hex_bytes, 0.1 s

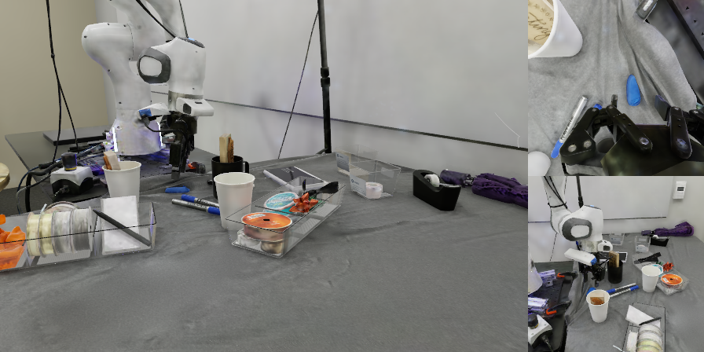R -232 299 1018, -16 99 0, 3 1 100, 62. Camera 353, 0 29 96, 100 0 0

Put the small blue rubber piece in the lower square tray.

800800800800800800467
